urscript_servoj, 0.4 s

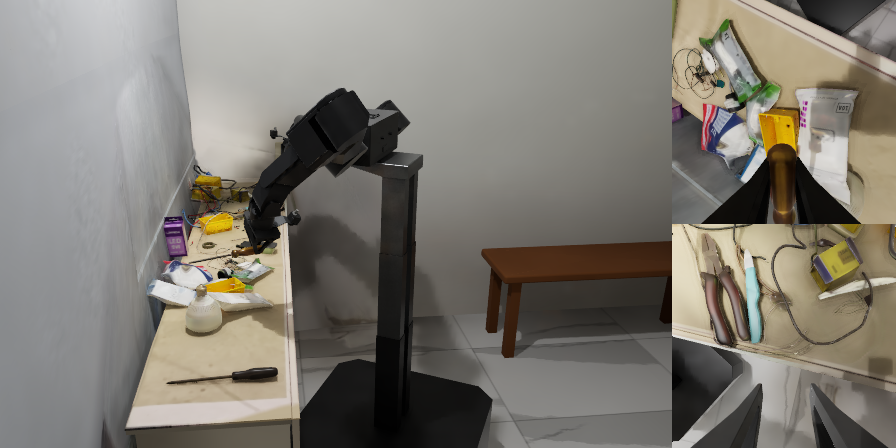R joints -45 58 32 -78 -72 36 77, 600 -396 164, 34 30 -89, 67 -74 0, 36. L joints 44 -124 -82 133 -29 -21 19, 257 419 162, 35 -23 -91, -72 56 -42, 18. Torso joints 60. Base. Camera -533 1741 787, 37 -86 -34, -92 -39 0
servoj([-0.7808, 1.0119, 0.5501, -1.3530, -1.2631, 0.6292, 1.3494]) # right
rq_move(163) # right
servoj([0.7644, -2.1563, -1.4386, 2.3268, -0.4984, -0.3745, 0.3237]) # left
rq_move(208) # left
set_torso([0.060])
set_base([0.000, 0.000, 0.0000])

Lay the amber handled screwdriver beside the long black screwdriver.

rq_move(164) # right
servoj([0.7193, -2.2642, -1.5699, 2.0999, -0.7763, -0.1055, 0.5709]) # left
rq_move(255) # left
set_base([0.000, 0.000, -0.0005])
